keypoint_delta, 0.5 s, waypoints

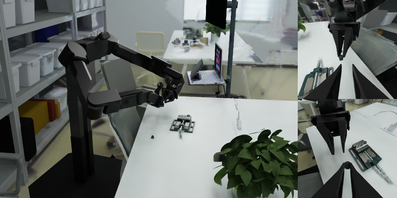R 75 667 1734, 54 58 61, 73 5 -68, 14. L 89 665 1788, -50 31 -81, -85 2 53, 27. Camera 813, 0 34 94, 100 0 0

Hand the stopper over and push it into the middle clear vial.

R600476573504561414471561424 L492535573535426458553426475
